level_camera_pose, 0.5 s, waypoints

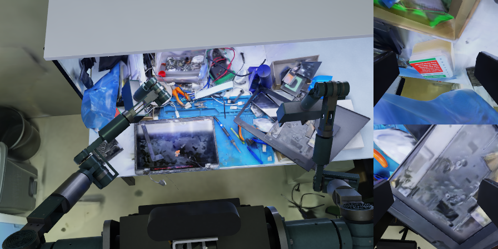R 395 1166 449, 0 100 1, 100 0 10, 80. L -280 1247 528, -51 86 -4, 20 8 -98, 74. Camera 1297, -1 94 35, 100 1 0
R599791362500600501600500510080 L430812382449586496520508402074

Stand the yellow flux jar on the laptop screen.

R599792362500600501600500510080 L429813382450587496522508403073
